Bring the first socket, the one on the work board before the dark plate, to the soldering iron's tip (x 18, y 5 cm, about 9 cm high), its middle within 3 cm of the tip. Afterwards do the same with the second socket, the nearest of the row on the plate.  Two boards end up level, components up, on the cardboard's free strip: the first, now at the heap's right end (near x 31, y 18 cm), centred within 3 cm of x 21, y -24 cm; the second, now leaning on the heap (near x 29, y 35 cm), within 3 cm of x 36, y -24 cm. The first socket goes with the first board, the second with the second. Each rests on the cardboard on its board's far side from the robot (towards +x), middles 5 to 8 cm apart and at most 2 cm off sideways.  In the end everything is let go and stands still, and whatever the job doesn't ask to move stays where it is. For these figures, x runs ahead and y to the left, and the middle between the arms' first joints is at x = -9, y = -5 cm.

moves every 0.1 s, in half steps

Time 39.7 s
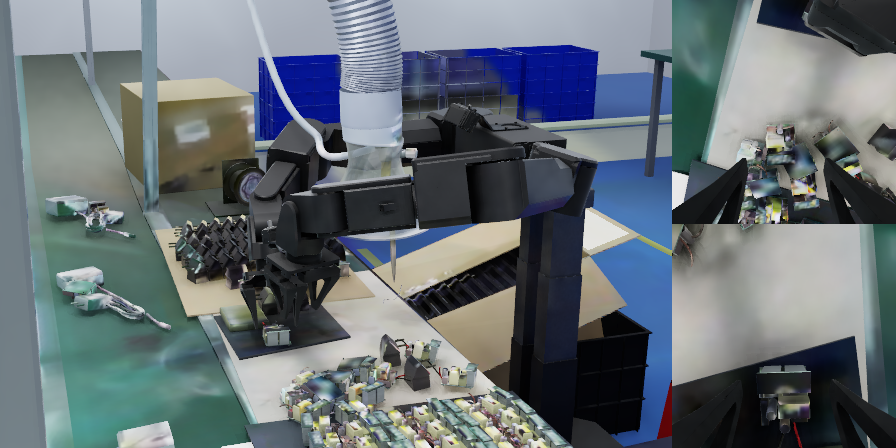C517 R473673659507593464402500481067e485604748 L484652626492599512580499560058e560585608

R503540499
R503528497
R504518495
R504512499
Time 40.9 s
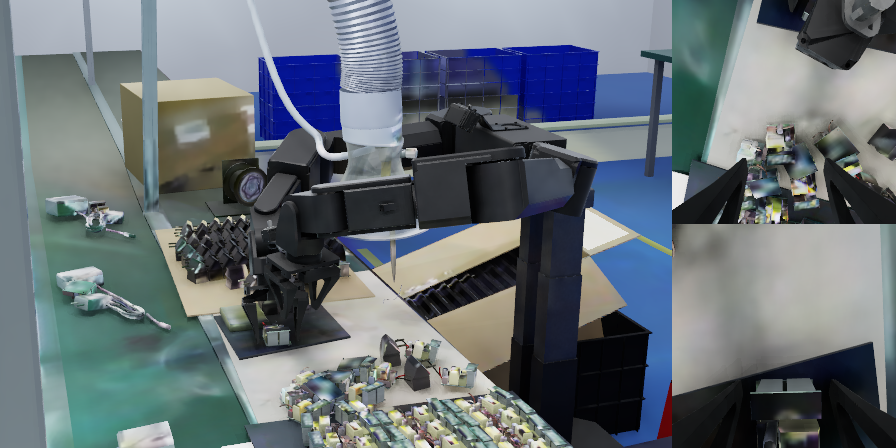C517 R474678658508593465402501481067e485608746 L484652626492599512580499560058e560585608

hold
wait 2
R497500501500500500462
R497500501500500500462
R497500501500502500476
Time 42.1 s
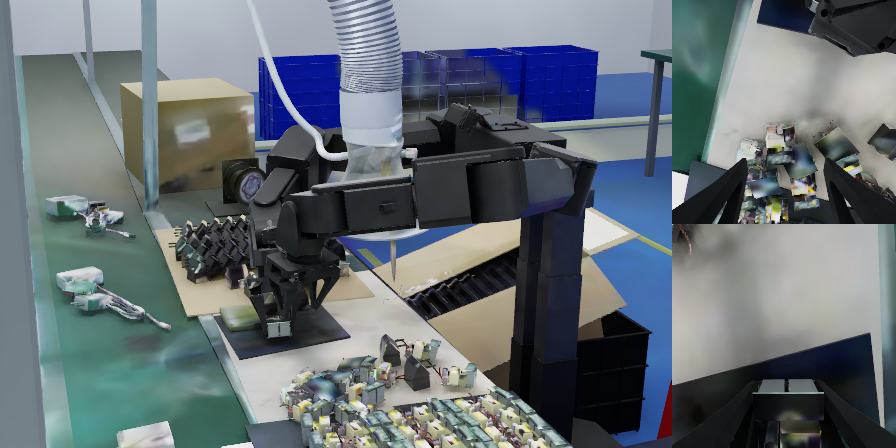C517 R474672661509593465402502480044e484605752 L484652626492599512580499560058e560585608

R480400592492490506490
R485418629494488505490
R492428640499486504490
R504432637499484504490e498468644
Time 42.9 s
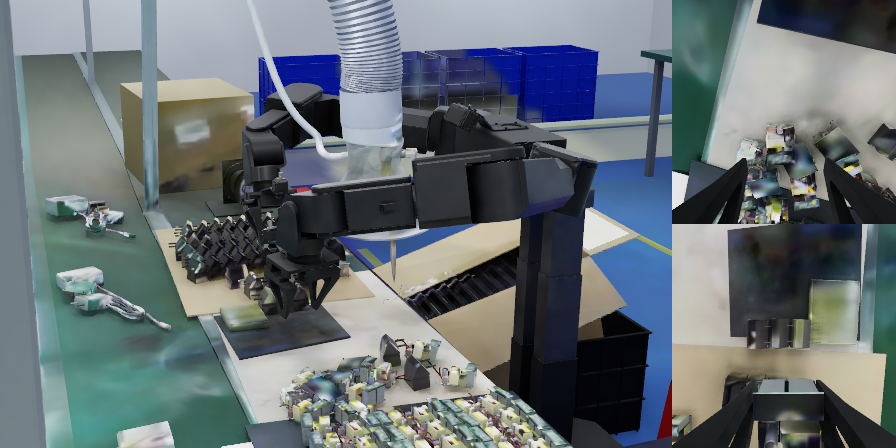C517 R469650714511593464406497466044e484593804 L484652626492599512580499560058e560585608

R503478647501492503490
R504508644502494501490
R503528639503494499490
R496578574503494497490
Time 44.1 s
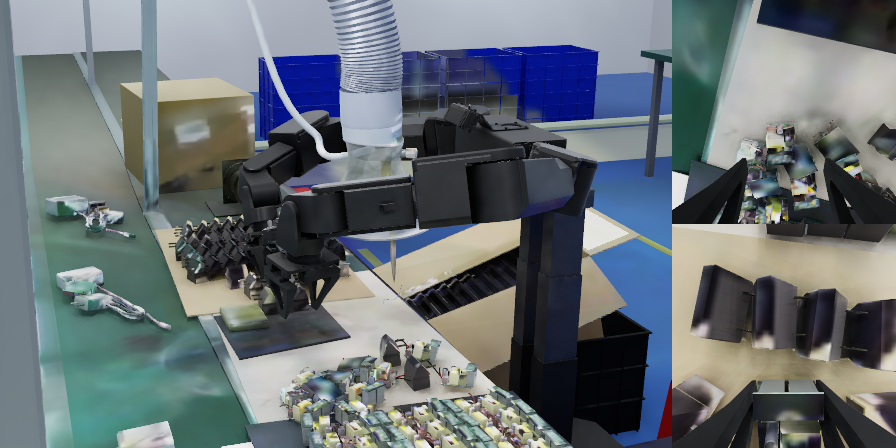C517 R468678738516592464408500460044e487612820 L484652626492599512580499560058e560585608

R499502489
R499500489
R499500489
R499500489
R499500491
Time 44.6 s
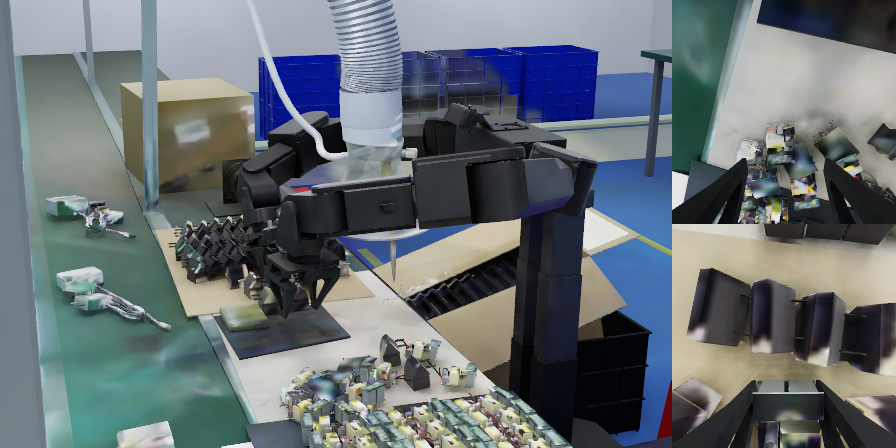C517 R468678737516592464408500460044e487612820 L484652626492599512580499560058e560585608

R499500496
hold
hold
hold
R498500499502498501516
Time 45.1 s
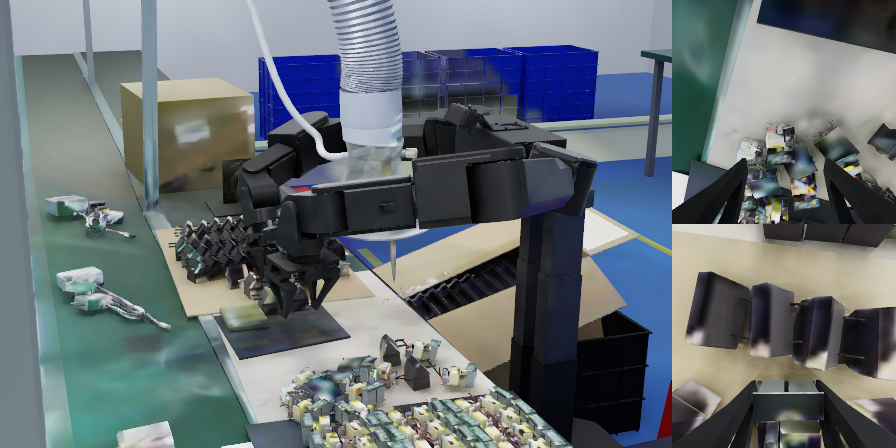C517 R468679736516592464409500460045e487612819 L484652626492599512580499560058e560585608

R500500500502498501516
R499500497500500500513
hold
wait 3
R498470506501500503500
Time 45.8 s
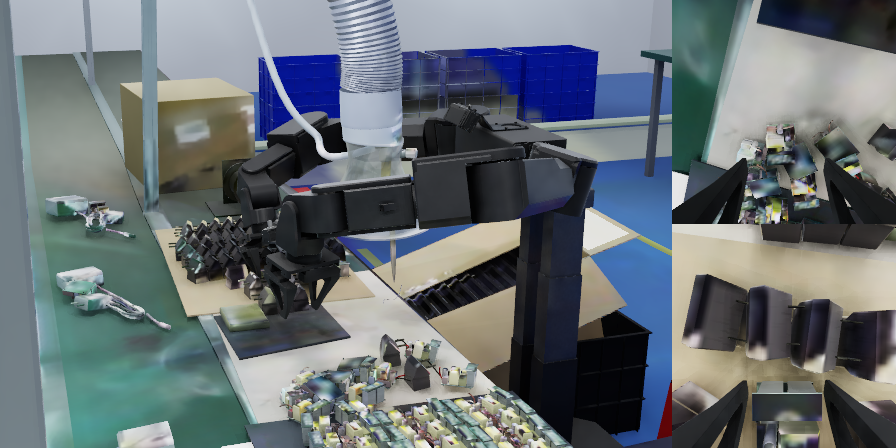C517 R468678736516592465409500459058e487611819 L484652626492599512580499560058e560585608

R499440510
R495402515497502503500
R492390527496502505500
R490398532496504505500
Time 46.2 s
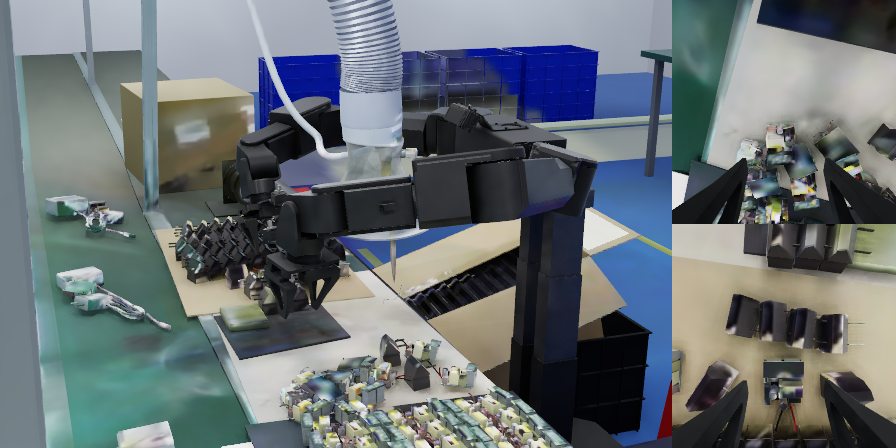C517 R466661738514592464408498460058e488603821 L484652626492599512580499560058e560585608

R494406525497506503500
R503458511501500498500
R503504505502496494500
R503524503502498492500
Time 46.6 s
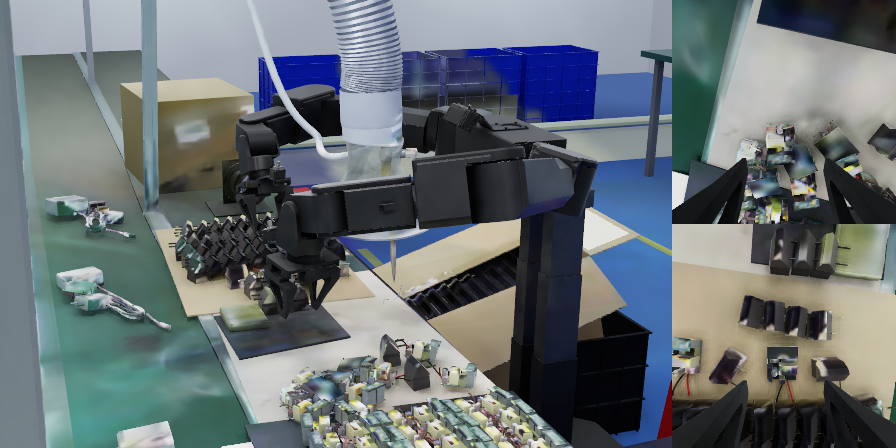C517 R466653740514592464409498460058e490597823 L484652626492599512580499560058e560585608

R500518500
R503504497
R503502499
R503502499
R503502499
R503502499
R503502499
R503504499
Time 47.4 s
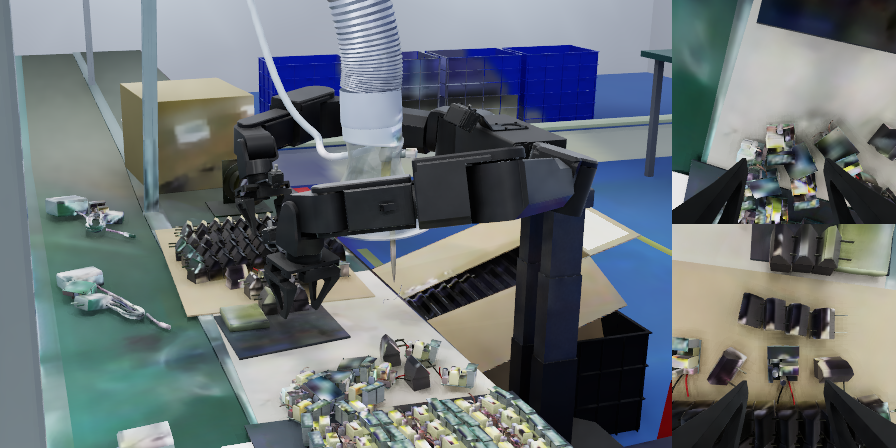C517 R466654740515592464408499460058e490598822 L484652626492599512580499560058e560585608

hold
hold
hold
hold
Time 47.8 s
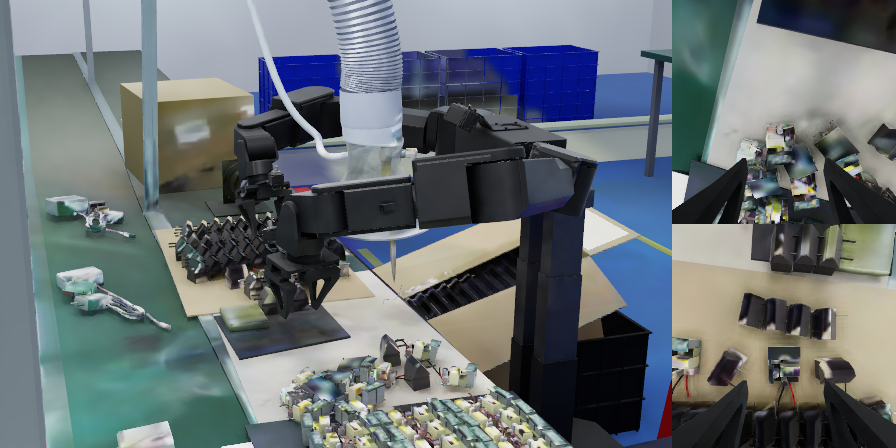C517 R466654740515592464408499460058e490598822 L484652626492599512580499560058e560585608

hold
hold
hold
hold
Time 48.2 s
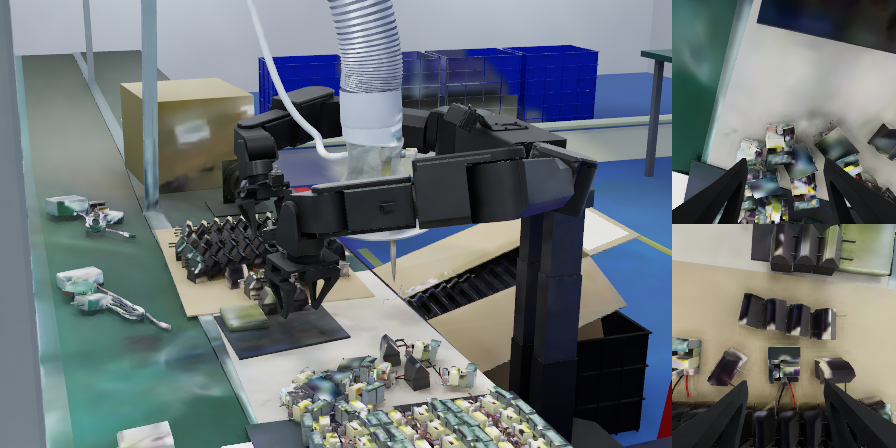C517 R466654740515592464408499460058e490598822 L484652626492599512580499560058e560585608

hold
hold
hold
hold
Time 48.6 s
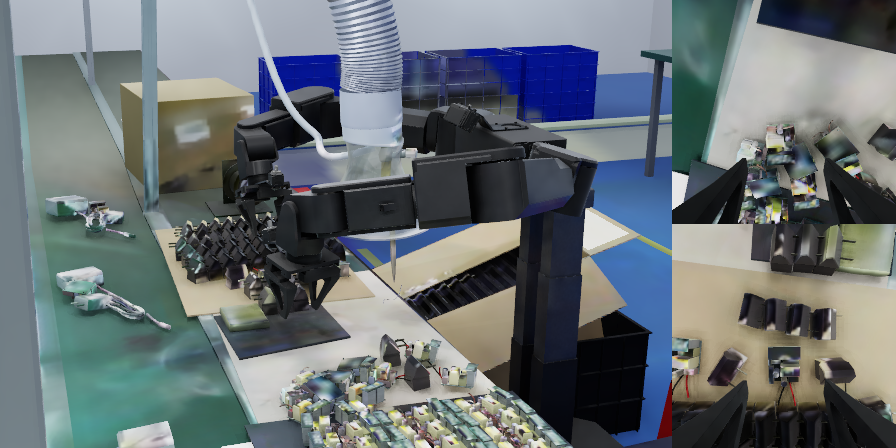C517 R466654740515592464408499460058e490598822 L484652626492599512580499560058e560585608

hold
hold
hold
hold
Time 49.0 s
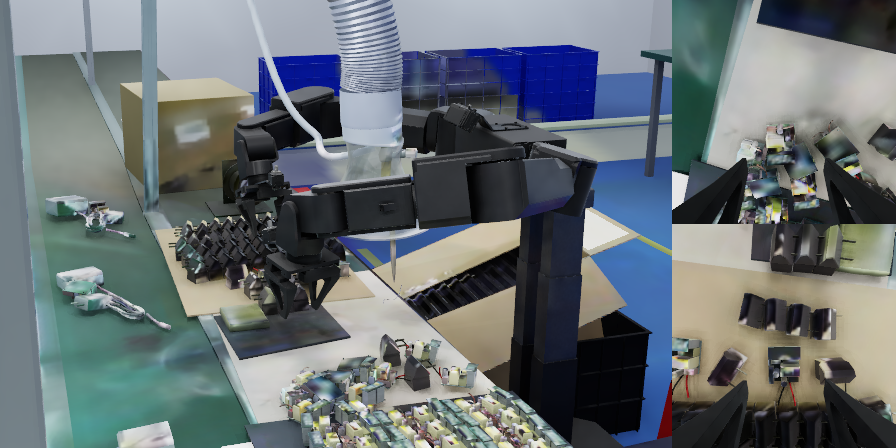C517 R466654740515592464408499460058e490598822 L484652626492599512580499560058e560585608

done
